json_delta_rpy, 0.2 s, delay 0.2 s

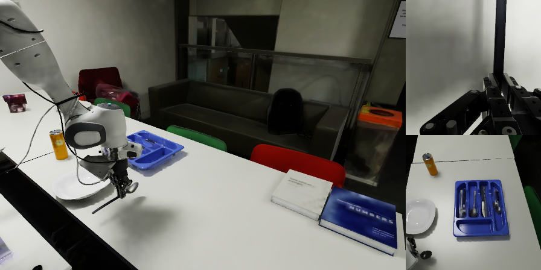R 407 -202 55, -2 0 -100, 4 100 -1, 12. Camera 9 -831 626, 75 51 -42, 57 -82 3

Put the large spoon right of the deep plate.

{"arm": {"position": {"x": -0.3, "y": 0.5, "z": -5.7}, "rotation": {"roll": 0.0, "pitch": 0.1, "yaw": 0.1}, "grip": 0.00}}
